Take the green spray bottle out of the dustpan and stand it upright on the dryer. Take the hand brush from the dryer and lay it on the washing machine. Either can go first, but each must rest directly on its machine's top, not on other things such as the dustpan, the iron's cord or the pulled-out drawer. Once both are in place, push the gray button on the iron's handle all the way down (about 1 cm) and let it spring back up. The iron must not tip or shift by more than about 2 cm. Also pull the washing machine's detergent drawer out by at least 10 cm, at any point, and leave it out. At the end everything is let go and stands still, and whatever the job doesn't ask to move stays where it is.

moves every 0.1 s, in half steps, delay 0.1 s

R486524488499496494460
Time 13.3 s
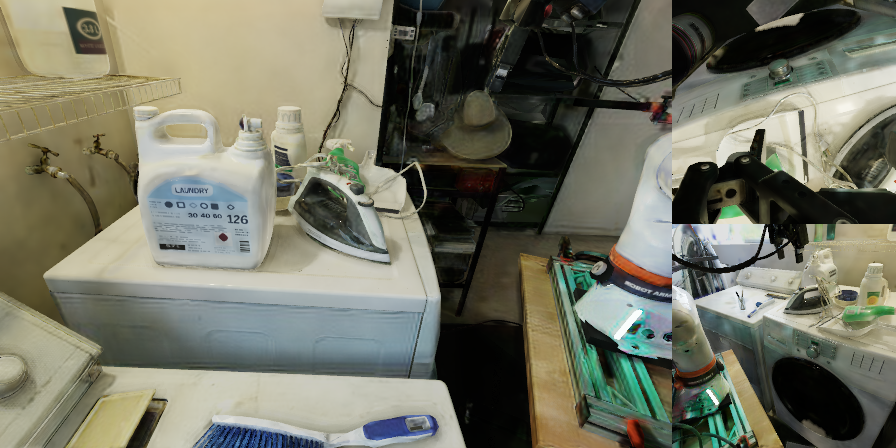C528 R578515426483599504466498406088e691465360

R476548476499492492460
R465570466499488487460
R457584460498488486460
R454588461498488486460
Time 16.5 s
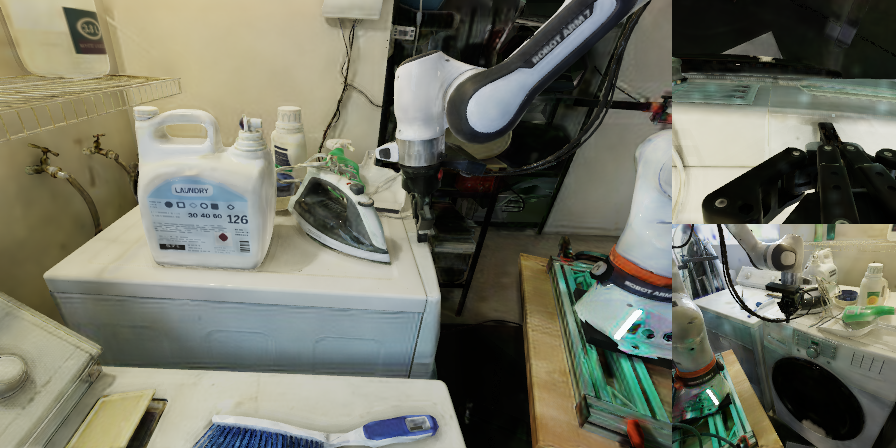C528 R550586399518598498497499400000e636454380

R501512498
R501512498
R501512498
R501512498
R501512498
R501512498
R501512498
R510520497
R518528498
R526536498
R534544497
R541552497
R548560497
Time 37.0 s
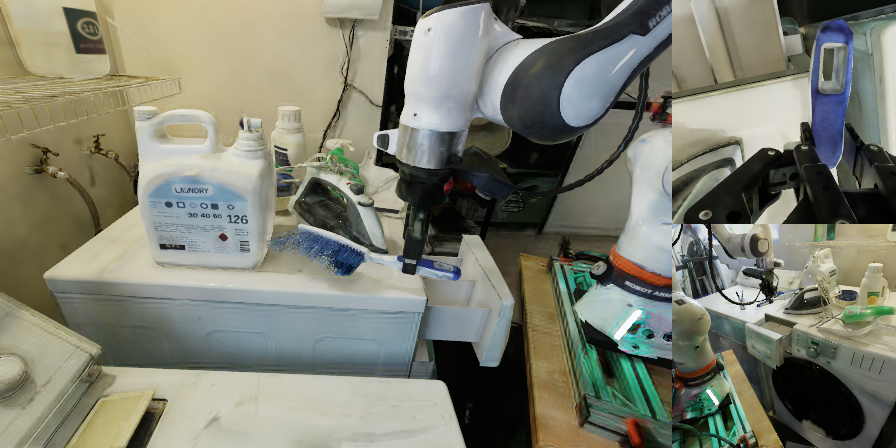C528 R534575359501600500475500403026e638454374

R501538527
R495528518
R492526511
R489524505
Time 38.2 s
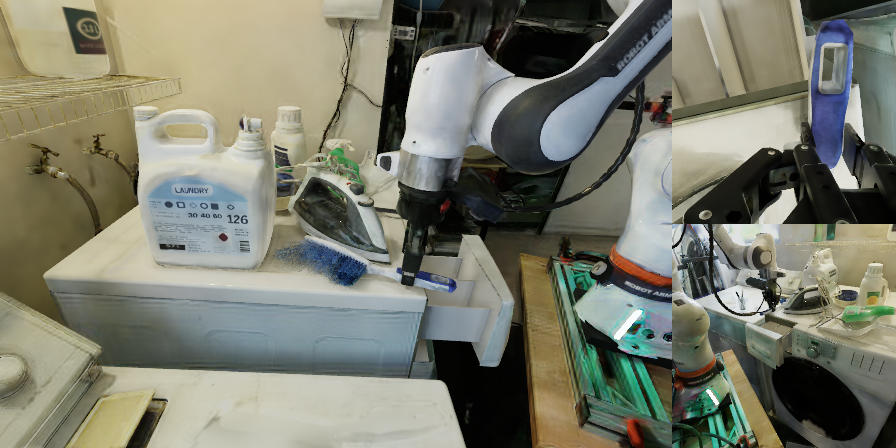C528 R535584363499600499474499404026e635455375

R488508504
R488508504
R489506505
R489506505
R489506505
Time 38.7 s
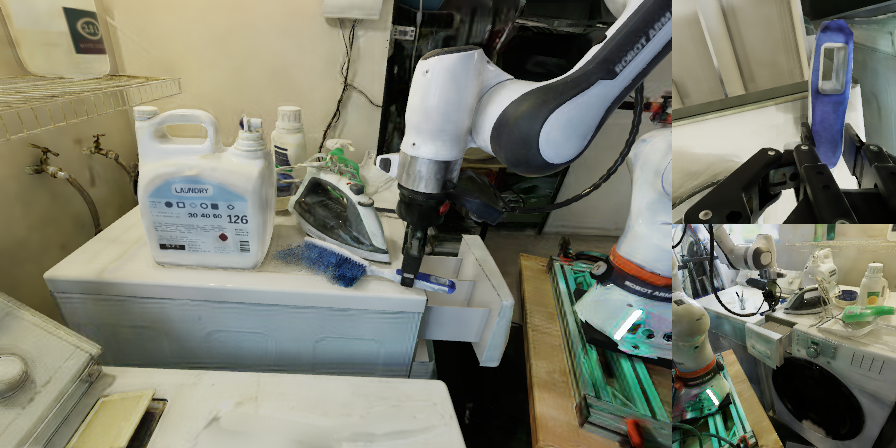C528 R535585363499600499474499403026e635455375

R489504502
R491504499
R492502497
R496502495
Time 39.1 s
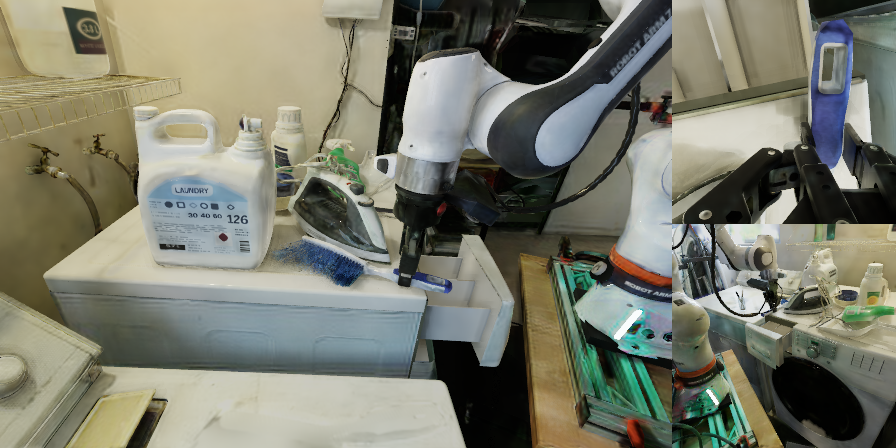C528 R534586364499600500475500403026e634455375

R501500496
R502500497
R504500498
R506500499
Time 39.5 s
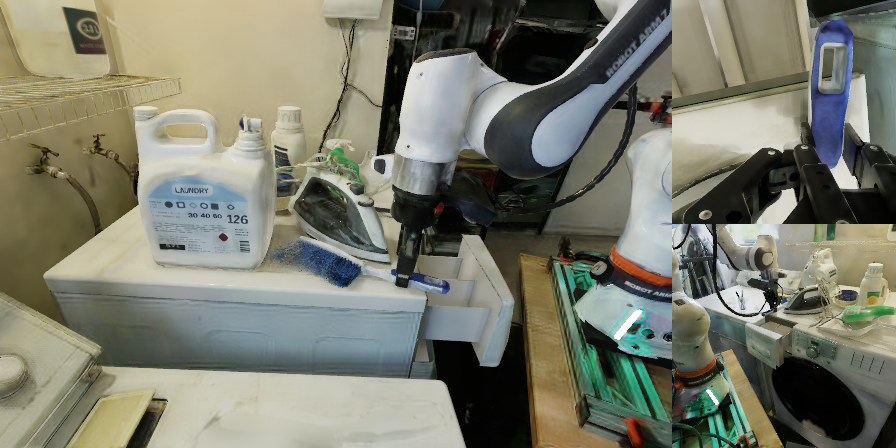C528 R533586364499600500475499403026e633455375

R506500499
R506500499
R506500499
R504500501
R504500501
R504500501
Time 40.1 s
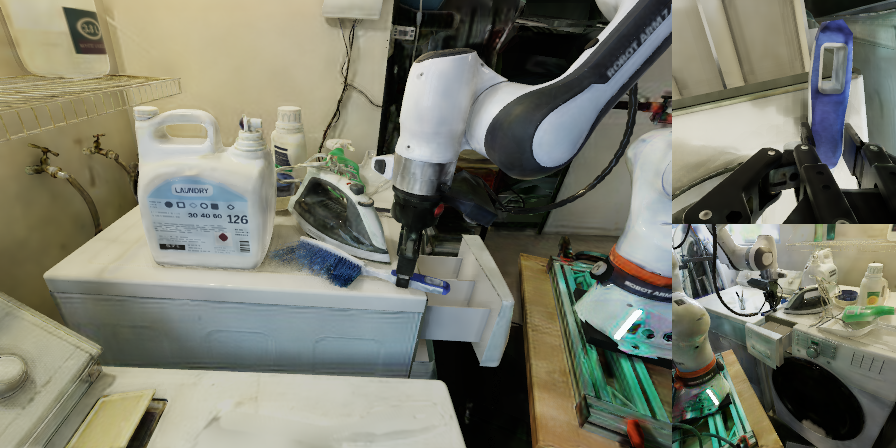C528 R533586364499600500474500403026e633455375

R504500501
R504500501
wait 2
R503500502501502498522
R503500502500502500522
R502500501500500500522
R497498500499500502515
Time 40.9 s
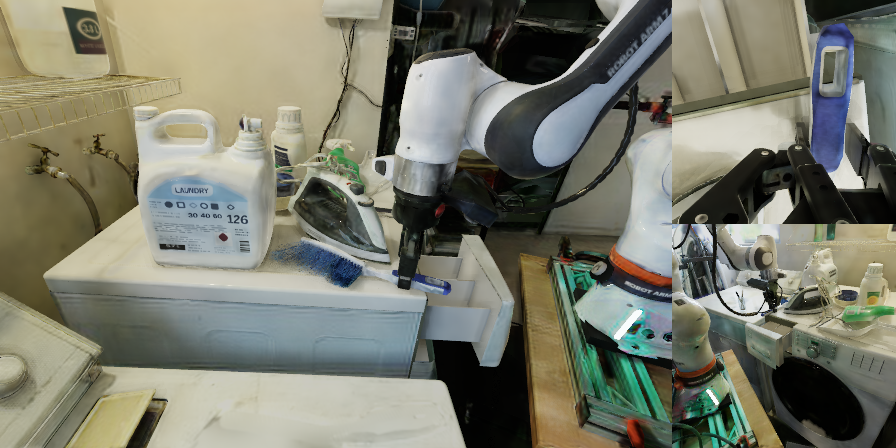C528 R534586364501600500474500403037e633455375

R496498499499500502506
R496498499
R496498499
R496498499
R496498499
R496498499
R496498499
R496498499
R496498499
hold
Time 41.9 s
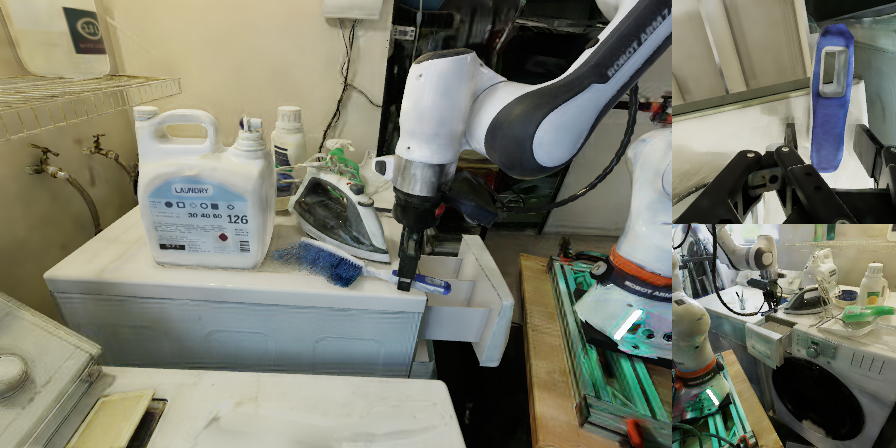C528 R534586364501600500474500403047e633455375

hold
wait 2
R499452504
R501404508500502500500
R504366532500510500500
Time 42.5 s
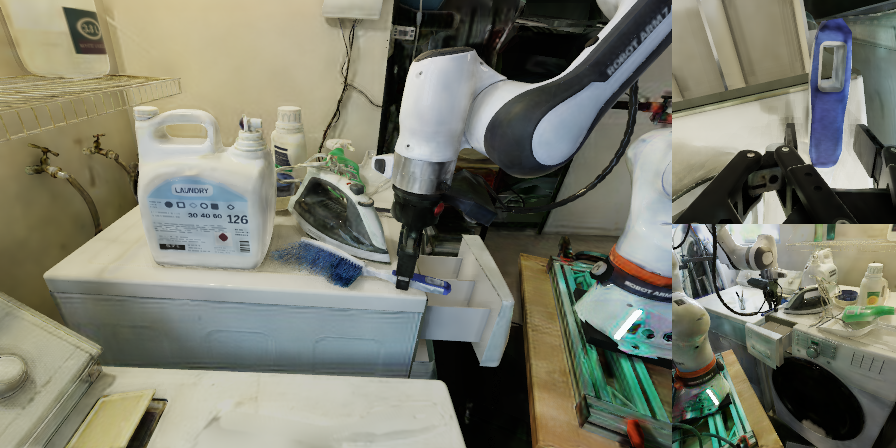C528 R533584364500600500473500404047e634455375

R511346554500516500500
R518356586500526503500
R522374608499532502500
R522408608499534502500
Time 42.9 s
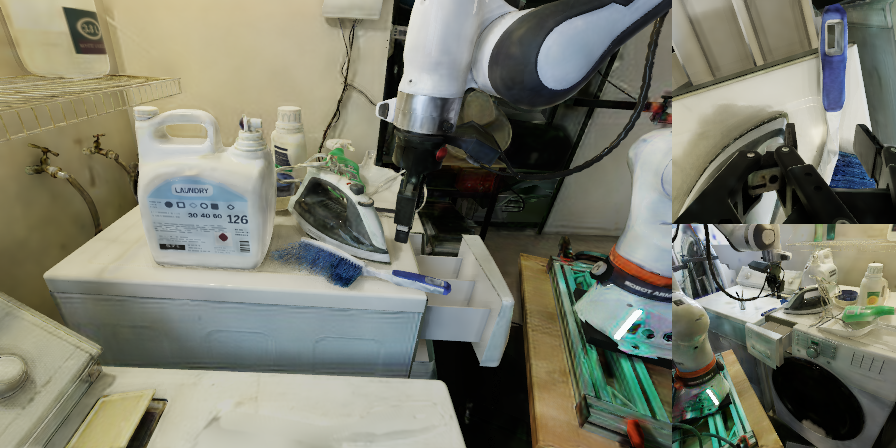C528 R532564372497600500464499407047e645453375

R519432599498532499500
R515448586498530499500
R513466558500524497500
R508470559500524497500
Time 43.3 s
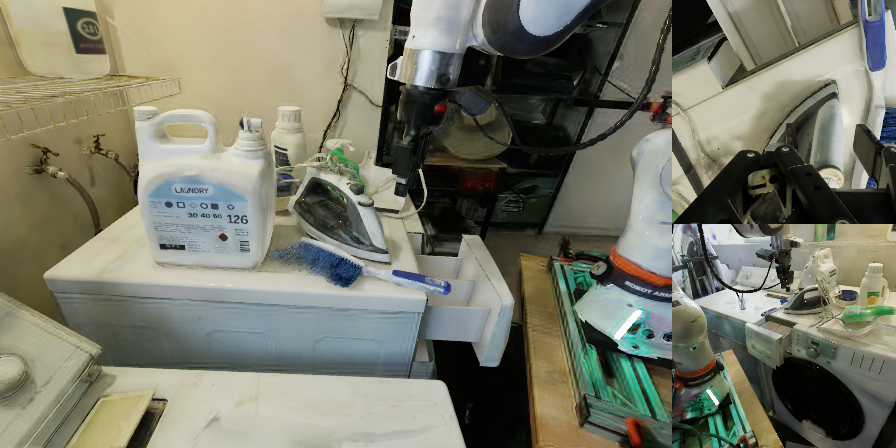C528 R534553388495600500451497413047e652453375

R506470565500526497500
R503466580500530497500
R503472566500524497500
R500476570500524497500
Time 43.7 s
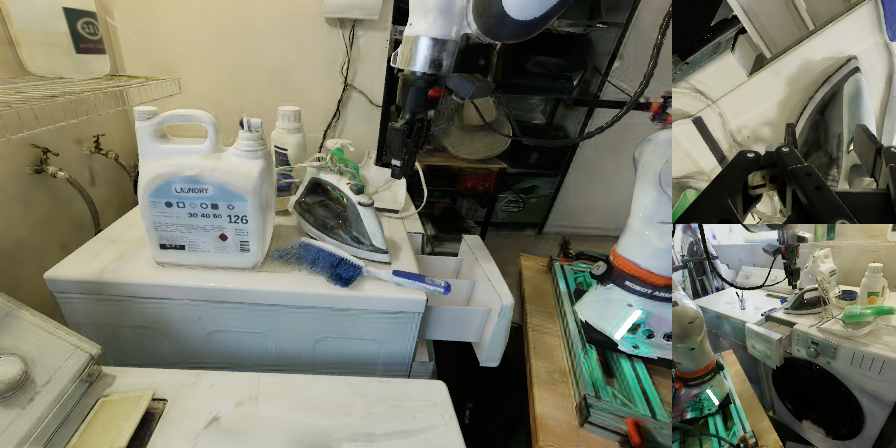C528 R533548398493600500441496419047e652453375

R496482575501524496500
R491484586501528496500
R491492572501522496500
R488498577501524496500
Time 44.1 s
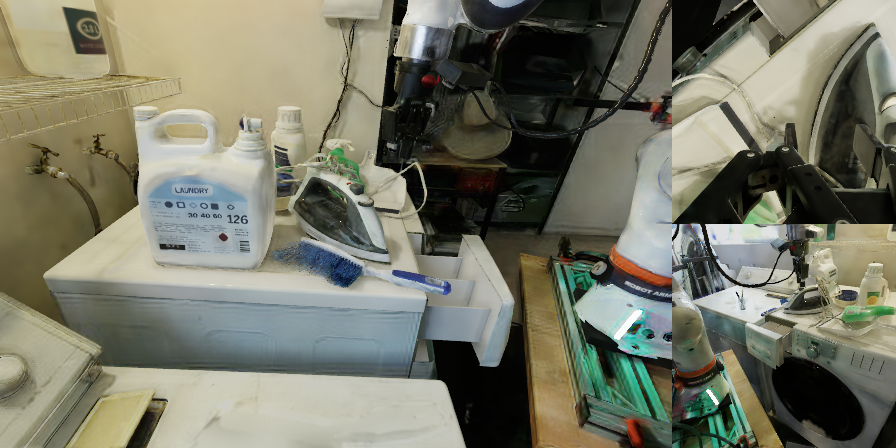C528 R533545409491600500433494426047e652453376

R483502581502524494500
R479502590502526494500
R481504577502522494500
R480506581502522494500
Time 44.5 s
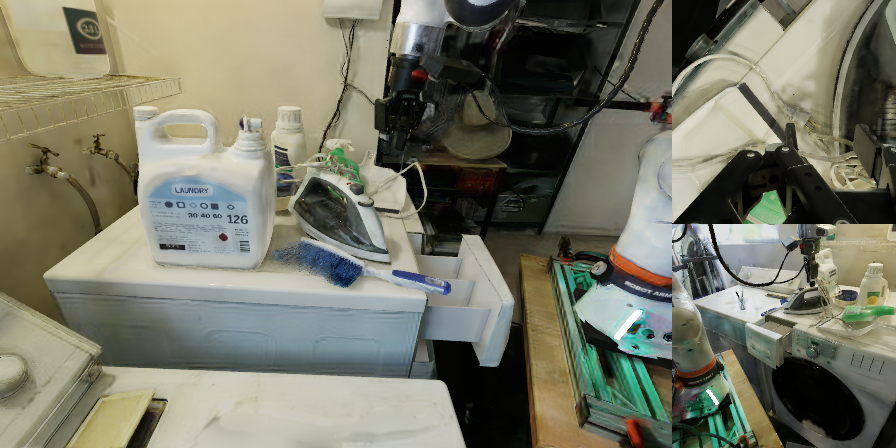C528 R531543420490600500425492434047e648453378

R479506586502524494500
R477504596503526495500
R481504579503522495500
R477508582502520494500
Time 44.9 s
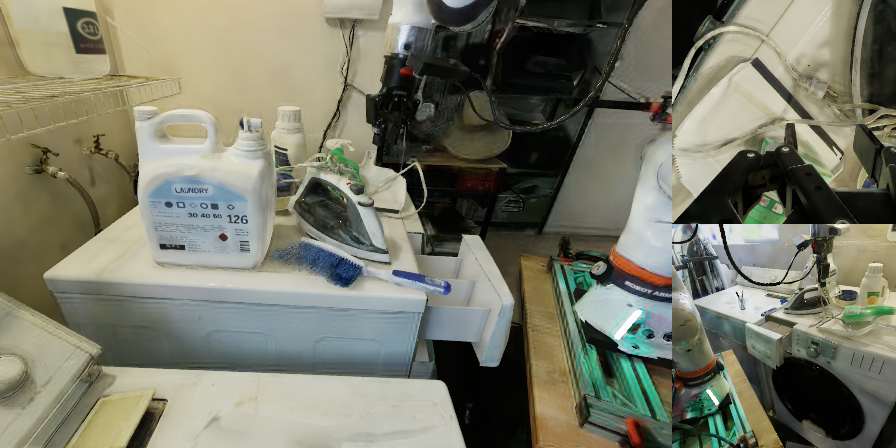C528 R528543432489599501418492443047e643453382

R475510585502522494500
R471510594501524496500
R475512578501520496500
R473514581501520496500
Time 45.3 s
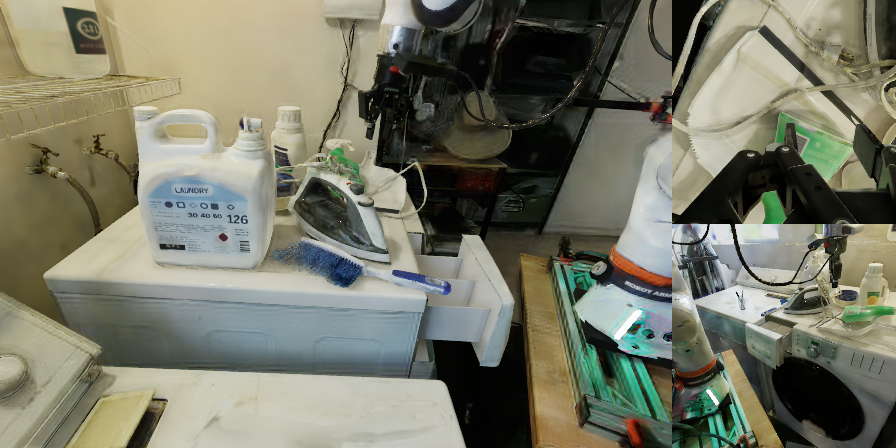C528 R526543444489599502413491451047e637455385

R468518580501522496500
R463518588501524496500
R468518573501520496500
R464522575498518496500
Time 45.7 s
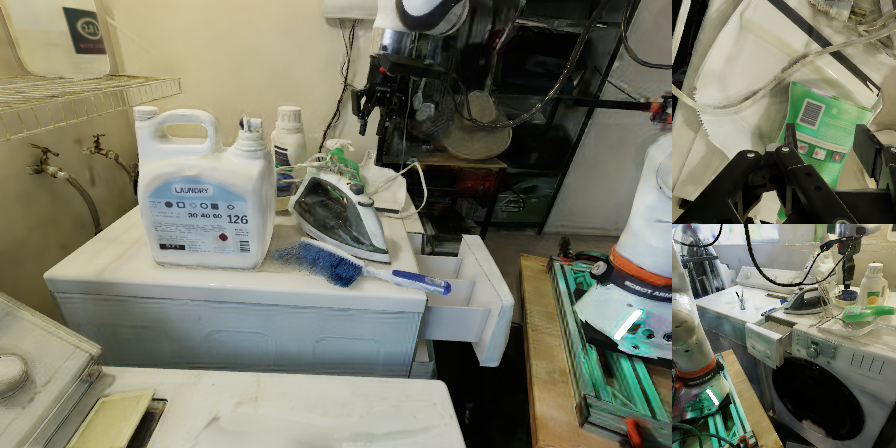C528 R523544455488599503409491459047e631457390

R462524579498518496500
R458526585497520498500
R465524568498518496500
R461528570498518496500
